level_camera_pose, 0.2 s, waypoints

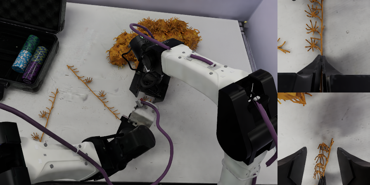R 115 676 359, 10 97 24, 95 -2 -31, 55. L 79 691 246, 36 56 75, 90 1 -44, 3. Camera 717, 11 87 48, 99 -13 0
R529669340510597524595498469055 L520673312536556575590501456003

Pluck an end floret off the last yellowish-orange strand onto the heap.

R529669339509597524595499469055 L520673311536556575590501456000
